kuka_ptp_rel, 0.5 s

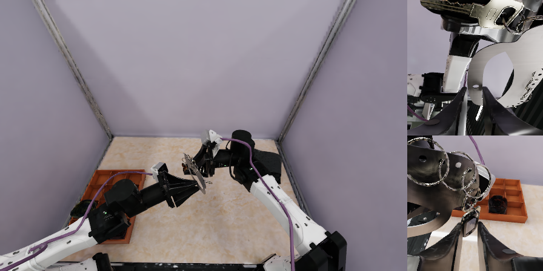R joints 27 81 78 0 -71 -3, 251 -3 376, -13 99 -1, 99 13 -2, 19. L joints -54 60 53 12 9 -113, 175 -29 407, 46 -89 8, 30 24 92, 17. Camera -68 -52 857, 70 -1 -71, 1 -100 2

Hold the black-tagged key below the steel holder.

R: PTP_REL {A1 0.20, A2 -0.41, A3 0.32, A4 -0.71, A5 0.19, A6 0.03}
R: GRIP(18.2)
L: GRIP(2.0)
